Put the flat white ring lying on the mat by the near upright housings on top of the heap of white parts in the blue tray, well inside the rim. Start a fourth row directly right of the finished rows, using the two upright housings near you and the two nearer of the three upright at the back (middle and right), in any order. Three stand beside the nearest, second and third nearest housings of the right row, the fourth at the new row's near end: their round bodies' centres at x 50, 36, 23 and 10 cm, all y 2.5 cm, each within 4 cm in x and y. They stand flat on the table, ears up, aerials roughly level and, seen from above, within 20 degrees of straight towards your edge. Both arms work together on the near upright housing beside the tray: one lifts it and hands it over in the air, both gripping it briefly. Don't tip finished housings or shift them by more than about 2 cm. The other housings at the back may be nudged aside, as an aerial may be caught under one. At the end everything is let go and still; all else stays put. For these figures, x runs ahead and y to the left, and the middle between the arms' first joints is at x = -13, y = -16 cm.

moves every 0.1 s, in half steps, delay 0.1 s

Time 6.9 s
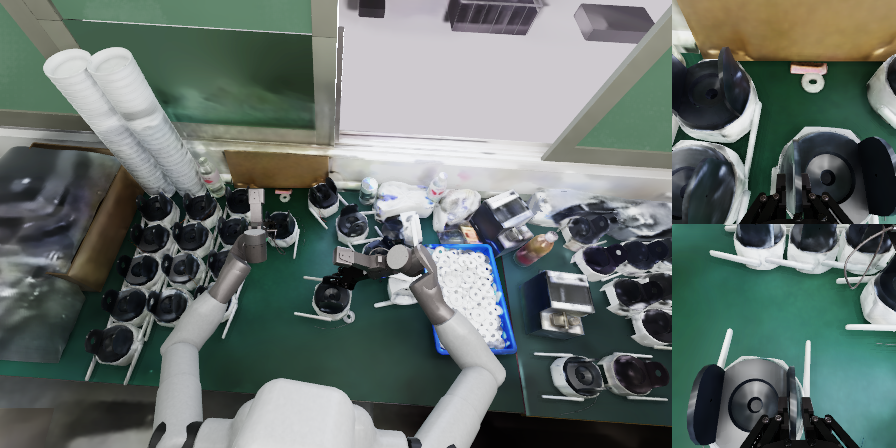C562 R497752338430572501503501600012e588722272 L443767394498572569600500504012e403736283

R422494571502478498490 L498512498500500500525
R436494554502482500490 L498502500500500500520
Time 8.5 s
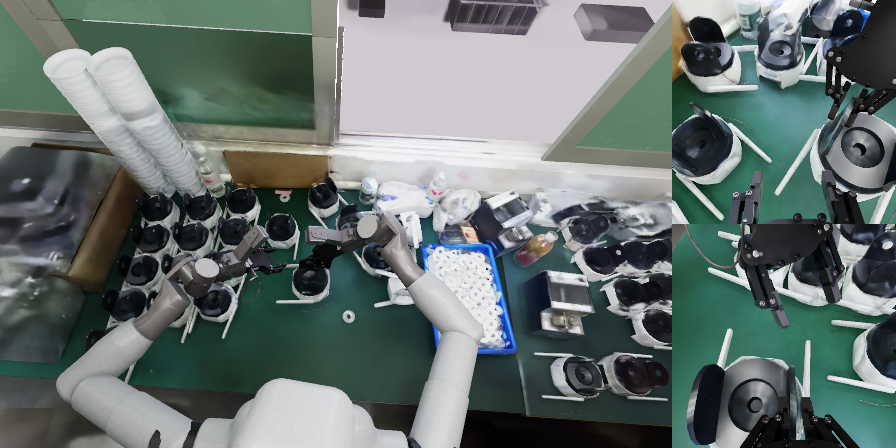C562 R483752349431572493489500599012e575707288 L462744346567563539551499414055e364709260

L531470413504554496500
L541486420503552494500
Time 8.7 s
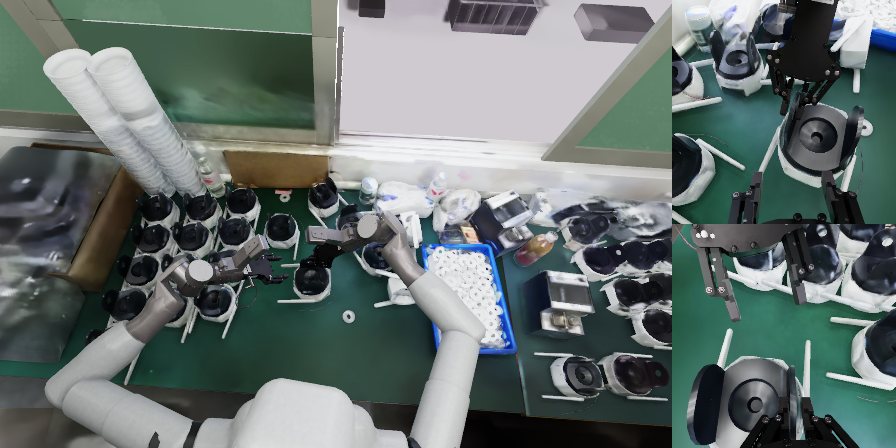C562 R483751350431572493489500599012e576706288 L466741337575561525532499405055e363707259

L550504427501548494500
Re504476504 L547524458500528496500
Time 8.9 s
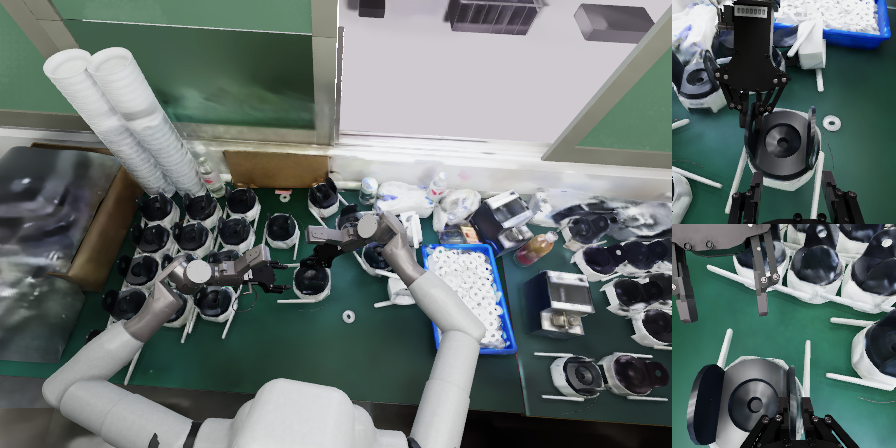C562 R483751350431572493490500599012e576705288 L471741329580560511515499401055e363707260

Re504476504 L537534489500508498500
R504502502 L520526500e513526509
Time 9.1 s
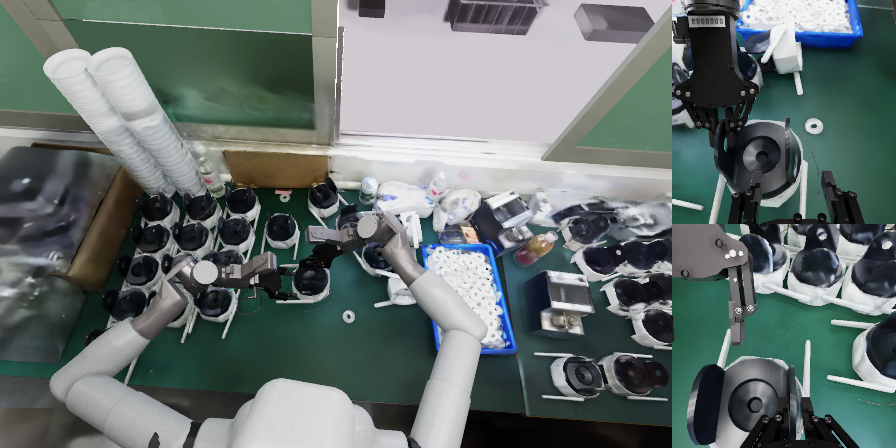C562 R483751349431572493489500599012e576704288 L474744328580559509512500401055e365709262

L508512497e506516503
hold
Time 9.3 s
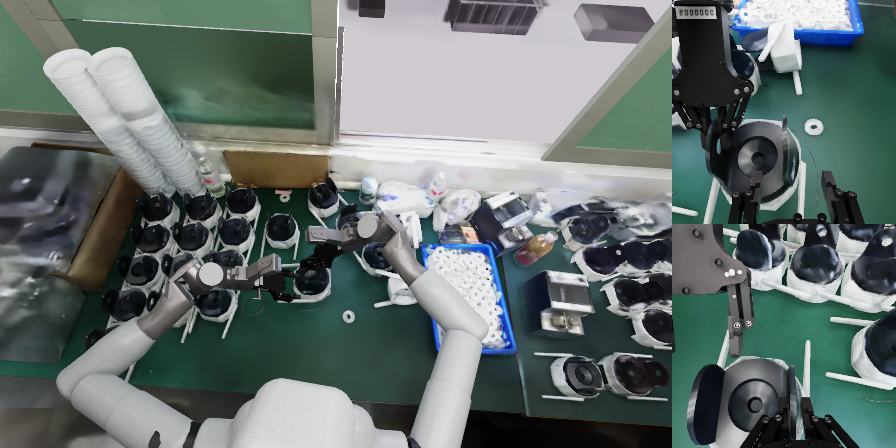C562 R483751350432573493489500599012e576703288 L475745327580559509511500401055e366711262

hold
hold
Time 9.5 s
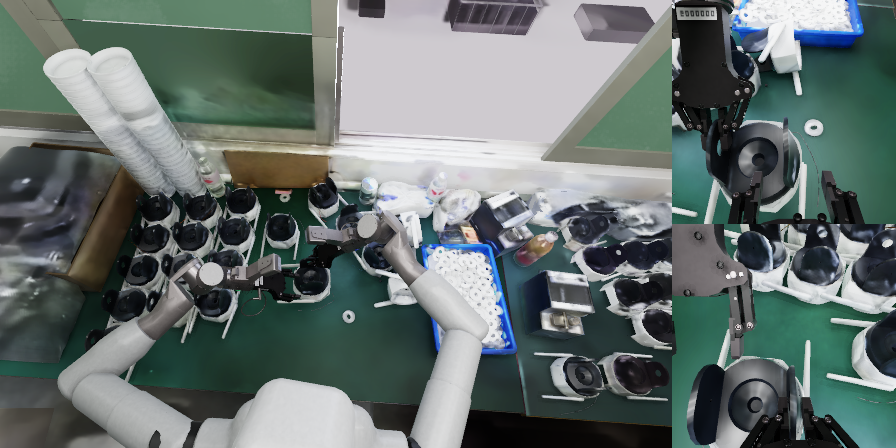C562 R483751349431572492489500599012e576703288 L475745327580559509511500401056e366711262

hold
hold
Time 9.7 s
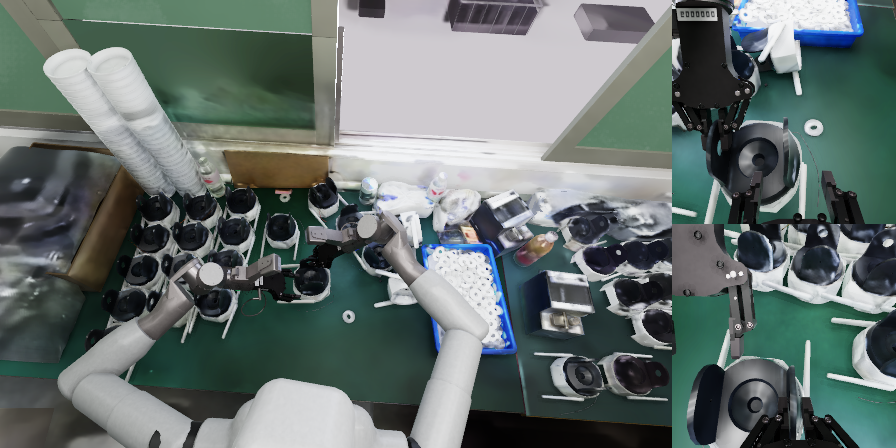C562 R483751349431572493489500599012e576703289 L475745327580559509511499401056e366711262

hold
hold
